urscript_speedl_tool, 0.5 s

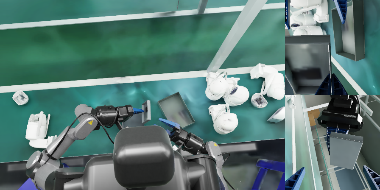R 63 1138 243, -86 -17 47, 25 -96 11, 85. L -23 1125 299, 84 50 20, -48 87 -14, 1. Camera 1331, -1 95 32, 100 1 0

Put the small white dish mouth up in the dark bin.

speedl(in_tool([0.001, 0.000, 0.001, 0.00, 0.00, 0.00]), a=5) # right
rq_move(40) # right
speedl(in_tool([-0.018, 0.076, -0.036, -1.16, -0.18, 0.29]), a=5) # left
rq_move(255) # left
